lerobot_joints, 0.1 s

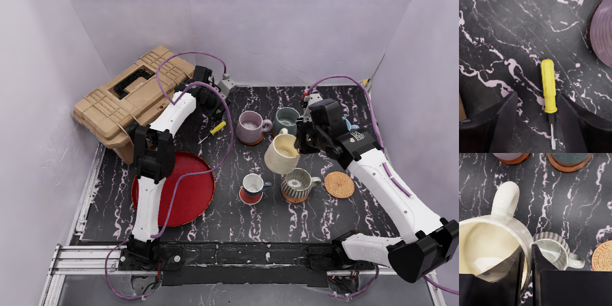R joints 26 71 72 -46 4 15, 292 -164 232, 67 24 -70, 21 -97 -13, 9. L joints -18 134 120 -41 16 28, 530 100 89, 43 -44 -79, -77 -64 -6, 42. Camera -172 28 947, 52 2 -86, 0 -100 -2
{"right_j1.pos": 26.3, "right_j2.pos": 70.9, "right_j3.pos": 72.1, "right_j4.pos": -46.3, "right_j5.pos": 3.9, "right_j6.pos": 15.5, "right_grip.pos": 10, "left_j1.pos": -17.8, "left_j2.pos": 133.6, "left_j3.pos": 119.6, "left_j4.pos": -41.3, "left_j5.pos": 16.5, "left_j6.pos": 28.4, "left_grip.pos": 46}

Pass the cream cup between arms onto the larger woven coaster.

{"right_j1.pos": 24.8, "right_j2.pos": 67.8, "right_j3.pos": 69.7, "right_j4.pos": -55.6, "right_j5.pos": 30.2, "right_j6.pos": 36.7, "right_grip.pos": 0, "left_j1.pos": -17.6, "left_j2.pos": 135.5, "left_j3.pos": 120.3, "left_j4.pos": -44.5, "left_j5.pos": 14.8, "left_j6.pos": 23.1, "left_grip.pos": 46}
